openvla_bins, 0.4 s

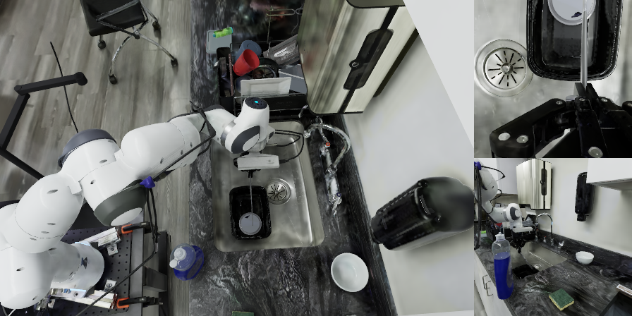R 50 60 1155, -2 65 76, -100 5 -7, 5. Camera 1085, -1 -45 -89

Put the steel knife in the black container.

134 147 156 128 128 128 0
